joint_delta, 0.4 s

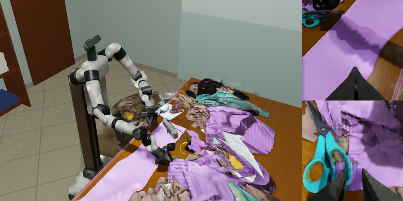R joints -34 27 0 -63 15 40 -27, 659 -398 38, 74 10 -67, 14 -99 1, 23. L joints -32 8 -49 -103 25 49 -15, 463 -211 95, 28 -78 -55, -94 -34 1, 0. Camera 911 -1460 1207, -27 78 -56, 94 33 0

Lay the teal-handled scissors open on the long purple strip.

R451440515634431431472501
